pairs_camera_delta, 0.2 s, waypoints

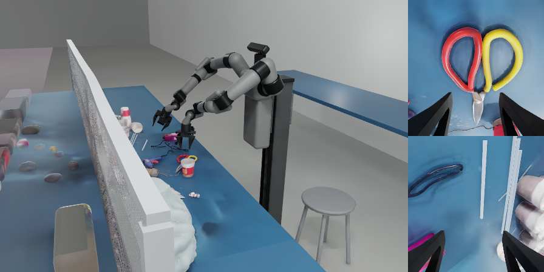R -286 -56 2245, -49 78 39, -87 -47 -15, 59. L -106 62 2057, -5 98 20, 97 9 -24, 49. Camera 843, 0 -94 -34

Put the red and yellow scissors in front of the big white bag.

R: rotation rx=+0.1 ry=+0.0 rz=+0.0 grip=+1 | L: position x=+3 y=+7 z=+1 rotation rx=-0.5 ry=+0.4 rz=+0.0 grip=+1
